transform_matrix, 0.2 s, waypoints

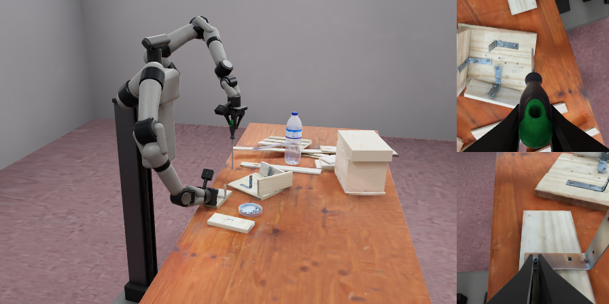R 267 -60 28, 3 94 -35, 100 -3 0, 5. L 294 117 283, 0 0 -100, -95 30 0, 24. Camera 923 -1647 847, -33 88 -34, 94 35 0
right matrix: 0.009 1.000 0.027 0.267 0.352 -0.028 0.936 -0.060 0.936 0.001 -0.352 0.028; gripper: 0.005
left matrix: -0.304 -0.953 -0.003 0.294 -0.953 0.304 -0.001 0.117 0.002 0.003 -1.000 0.283; gripper: 0.024

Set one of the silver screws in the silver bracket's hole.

right matrix: 0.013 1.000 0.027 0.266 0.354 -0.030 0.935 -0.060 0.935 -0.002 -0.355 0.030; gripper: 0.000
left matrix: -0.302 -0.953 -0.002 0.294 -0.953 0.302 -0.001 0.117 0.002 0.002 -1.000 0.283; gripper: 0.013
